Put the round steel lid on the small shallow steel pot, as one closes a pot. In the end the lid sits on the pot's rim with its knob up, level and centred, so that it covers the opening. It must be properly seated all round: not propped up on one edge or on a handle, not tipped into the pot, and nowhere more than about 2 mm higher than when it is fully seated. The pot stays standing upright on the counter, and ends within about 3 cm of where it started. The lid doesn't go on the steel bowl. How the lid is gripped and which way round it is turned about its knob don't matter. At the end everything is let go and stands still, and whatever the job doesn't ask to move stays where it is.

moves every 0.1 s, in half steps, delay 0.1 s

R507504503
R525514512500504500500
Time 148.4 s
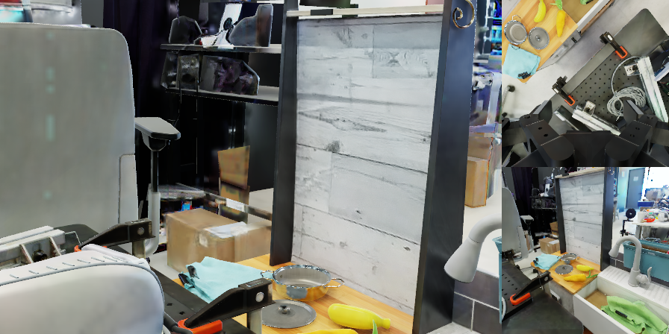C512 R476495418497600501488500401085

R550532525500510500500
R573552541500516500500
R590574554498518500500
R601596568498522500500
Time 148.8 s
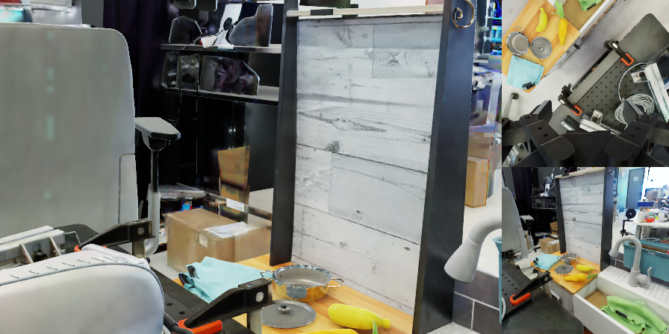C512 R486501423497600501481500402085

R605620579498524500500
R603644590500528498500
R594664598500528498500
R579682603500530498500
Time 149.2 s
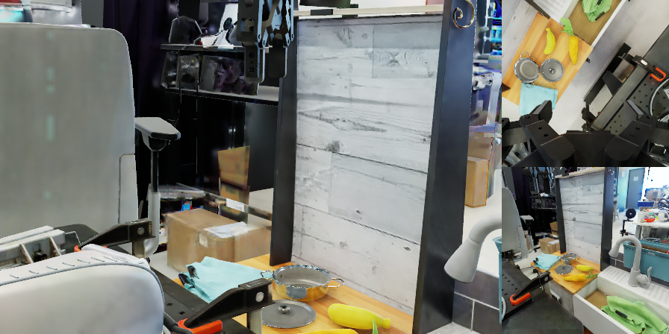C512 R505523438498600500466500406085

R559696603498530500500
R537704597498530500500
R517704588498528500500
R499698578500526500500
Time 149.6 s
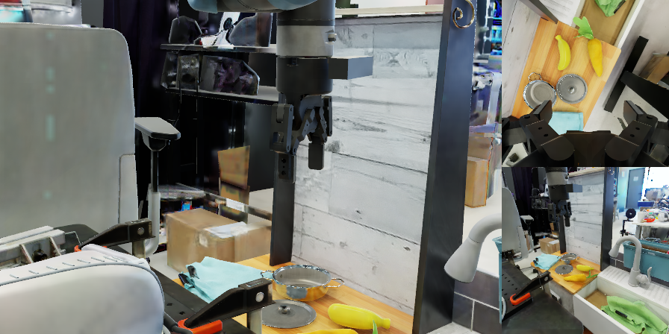C512 R516558456499600500449500414085

R484684566500524500500
R474664554500522500500
R471636540500518500500
R473602528498514500500
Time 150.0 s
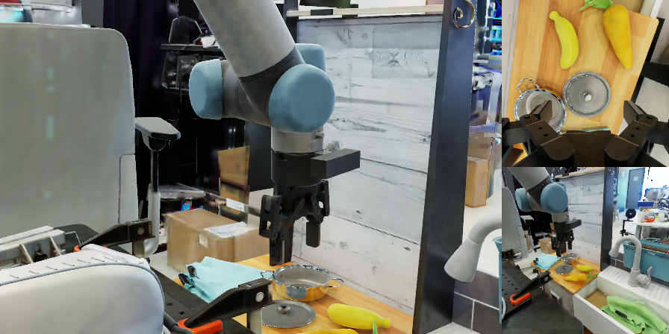C512 R514590467500600500436500423085

R480564514498508500500
R487530507
R494510501
R494504499
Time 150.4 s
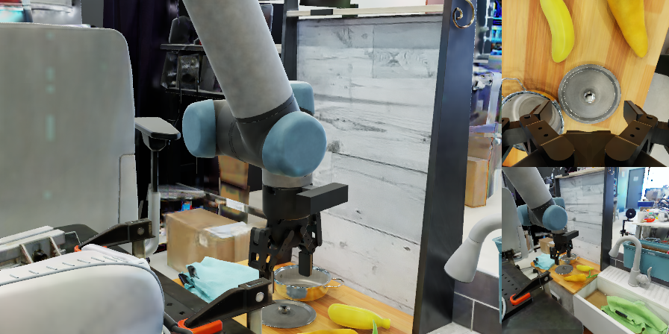C512 R512600470500600500433500426085

R494504499
R494504499
R494504499
R496504499
R498502498
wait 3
R500510498500500500481
R500520498500500500481
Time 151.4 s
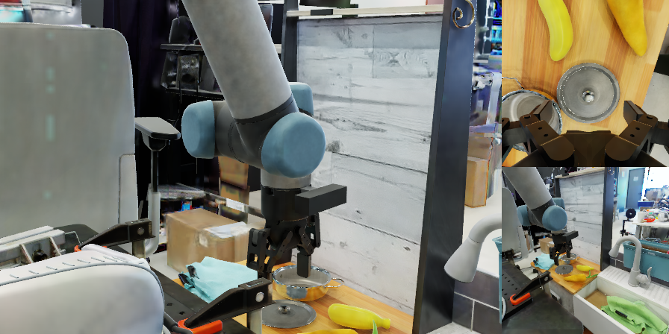C512 R511601470500600500433500426084

R500528498500500500464
R500528498500500500478
R502524498500500500474
R502520500502500500489
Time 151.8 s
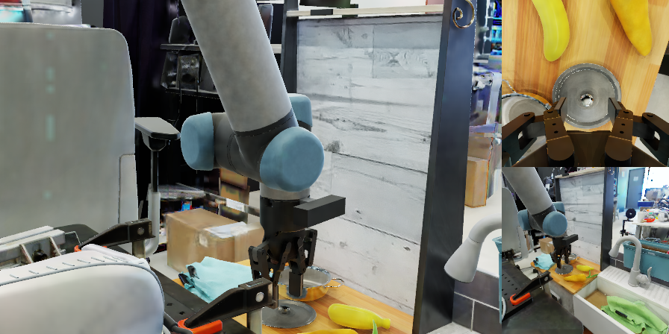C512 R511605470500600500433500426047

R504514501502500500490
R504510501
R504504499
R504502499
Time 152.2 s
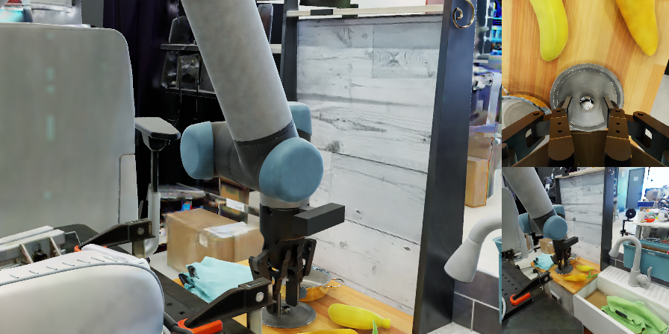C512 R510608470500600500433500426036

R504502499
R504502499
R504500499500500500464
R504500499500500500464
R502500500500500500466
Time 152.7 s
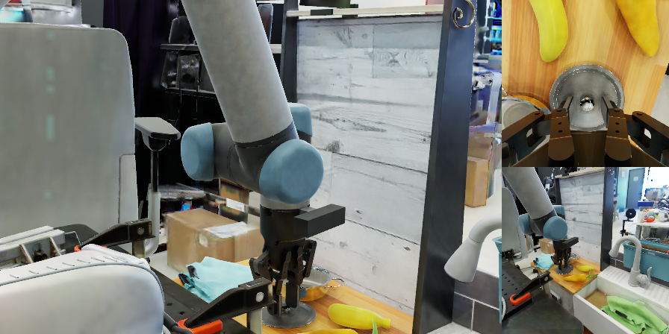C512 R511608470500600500433500426026

R502500500500500500481
R497496494500500500484
R496492489500500500484
R493490485500500500484
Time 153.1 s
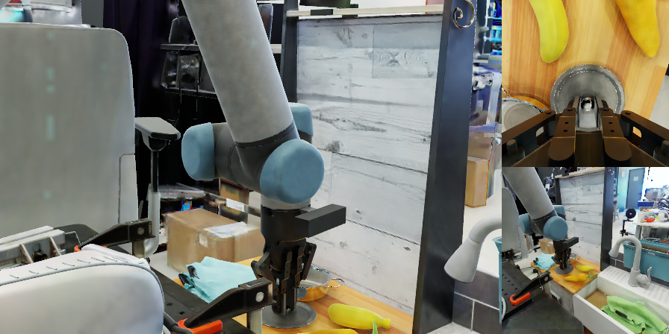C512 R511608469500600500433500426016

R495490487
R497476493
R499462496
R502448502
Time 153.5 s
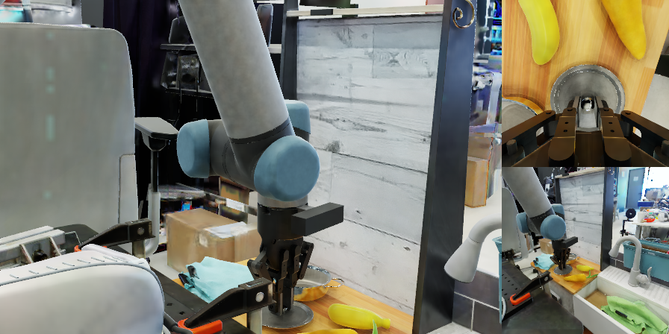C512 R510606467499600500433500426016

R501444504
R504442522
R504442540
R508442564
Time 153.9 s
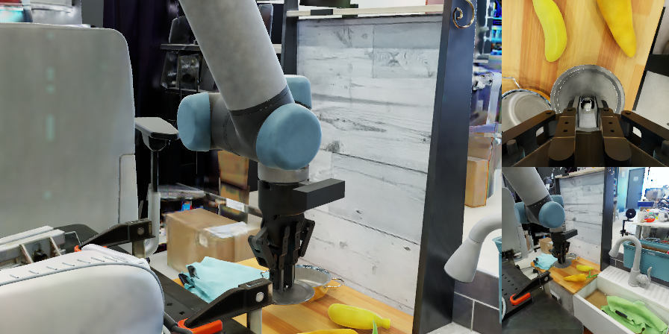C512 R510597469499600500433500426016

R509440576
R507458556
R501478526
R498494502
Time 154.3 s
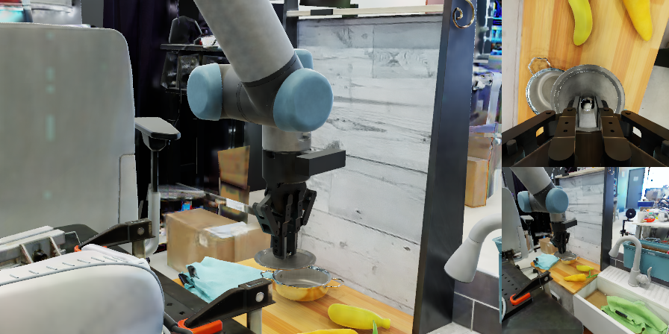C512 R511589479499600500433500426016

R498494502
R498494502
R498494502
R498496502
hold
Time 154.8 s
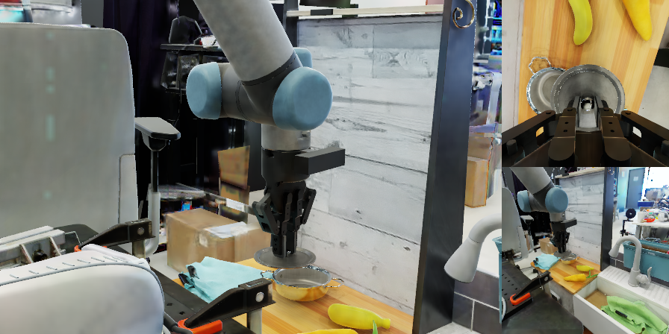C512 R511588480500600500433500426016

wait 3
R505502507
R509504517
R514508522
R512512522
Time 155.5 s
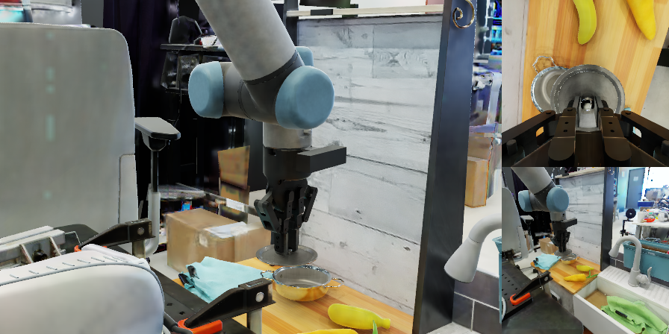C512 R512588482500600500433500426016

R512514520
R512514520
R512516520
R512518520
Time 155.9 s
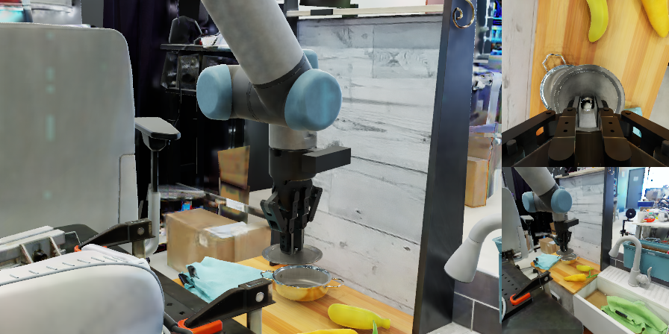C512 R515589485500600501433501426016

R510520518
R512520518
R509522517
R509524517
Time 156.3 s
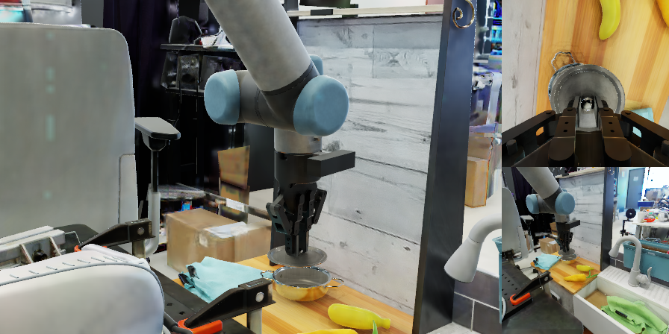C512 R517591489500600501433501426016

R507528513
R509530513
R506532509
R503532506
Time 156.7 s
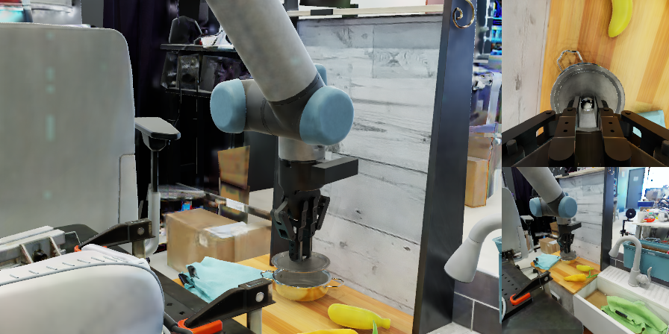C512 R519595491500600500433500426016

R500528502
R500524500
R500518500
R500516500
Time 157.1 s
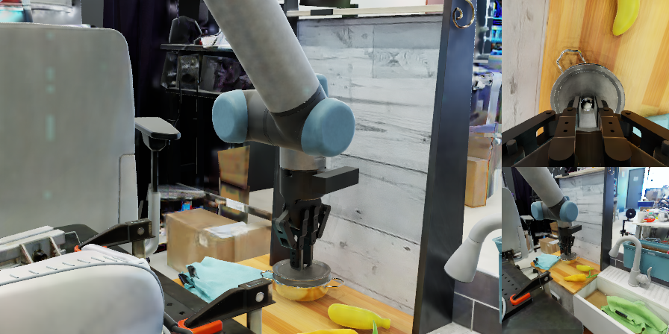C512 R519599492500600500433500426016

R500512500
R500510500
R500508500
R500510500
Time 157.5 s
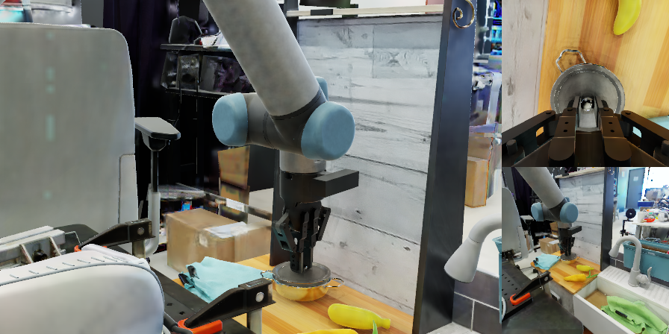C512 R519600492500600500433500426016

R500506500500500500514
R500502500500500500513
R500496500500500500522
R498492500500500500514
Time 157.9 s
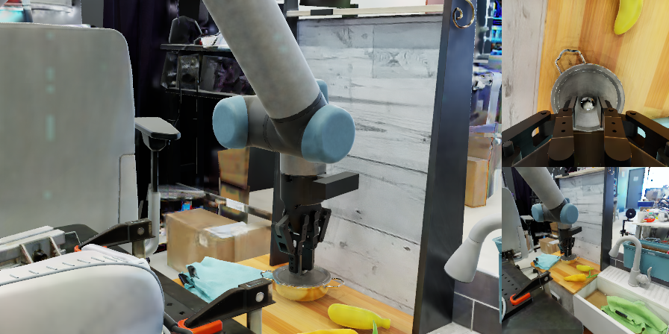C512 R519601492500600500433500426027

R500474500500500500509
R500458500
R490440492
R481434485
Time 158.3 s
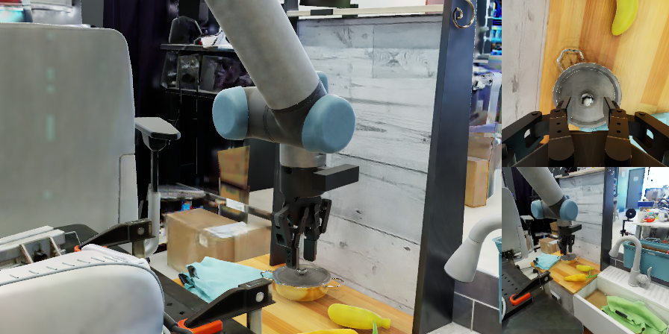C512 R519596492500600500433500426038

R471436477500500500526
R469442475500500500526
R478464482500500500524
R490480492500500500511
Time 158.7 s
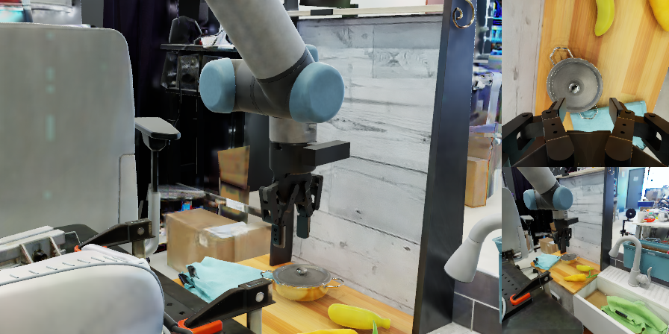C512 R514586488500600500433500426058

R500496500
R500496500
R502496500
hold
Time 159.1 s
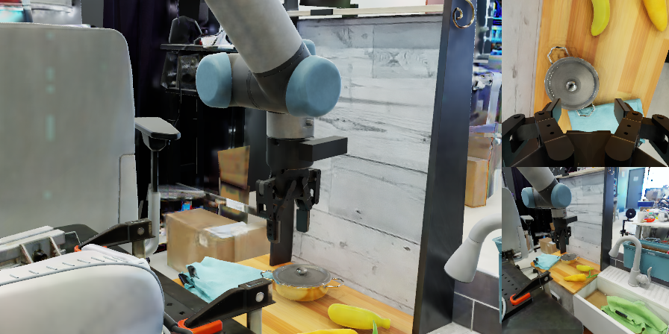C512 R513585488500600500433500426063

hold
hold
hold
hold
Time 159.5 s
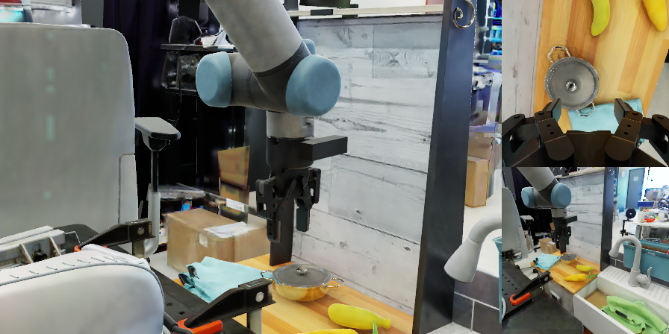C512 R513585488500600500433500426063

hold
hold
hold
hold
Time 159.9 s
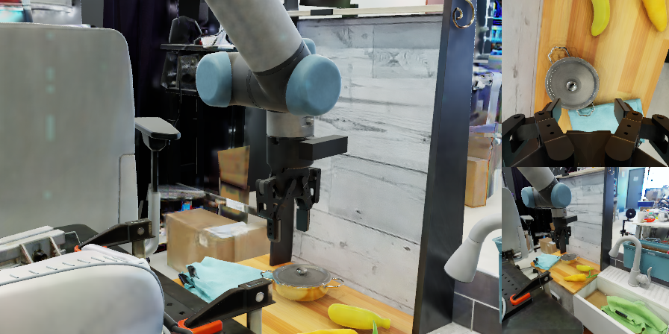C512 R513585488500600500433500426063

hold
hold
hold
hold
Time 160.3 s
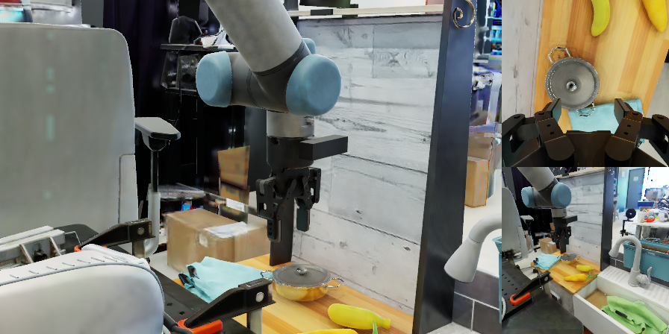C512 R513585488500600500433500426063

done
